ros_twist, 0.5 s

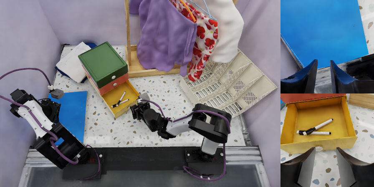R 249 49 92, 82 52 -23, 51 -85 -9, 43. L 160 440 128, 33 -13 -93, -33 -94 1, 26. Camera -157 31 973, 48 -1 -88, -1 -100 1

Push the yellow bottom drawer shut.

right_twist: {linear: {x: 0.003, y: 0.020, z: -0.063}, angular: {x: -0.14, y: -0.01, z: 0.04}}
right_gripper: {position: 0.047}
left_twist: {linear: {x: 0.000, y: 0.000, z: 0.000}, angular: {x: 0.00, y: 0.00, z: 0.00}}
left_gripper: {position: 0.026}
